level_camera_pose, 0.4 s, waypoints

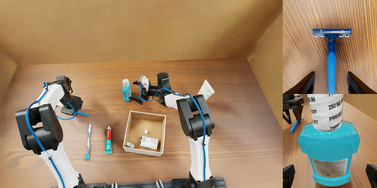R -38 763 453, -94 26 21, 22 3 97, 96. L -350 827 349, 1 100 -3, 25 2 97, 43. Camera 854, 1 87 49, 100 -1 0
R490691363406526521522503597096 L413707337501600497525502597043

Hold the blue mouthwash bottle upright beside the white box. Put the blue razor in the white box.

R483698365407528524525502597097 L413709337500600498525502597043
